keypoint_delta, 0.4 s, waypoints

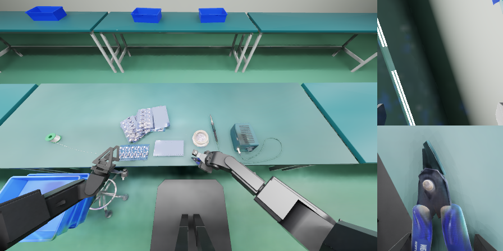R 87 688 141, -30 94 13, 43 1 90, 50. L -343 503 163, 35 -28 89, -31 87 39, 89. Base. Camera 702, 1 87 50, 100 -1 0

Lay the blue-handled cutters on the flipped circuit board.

R492498502519501539482500462 L500500500498504502501496498 B500500500
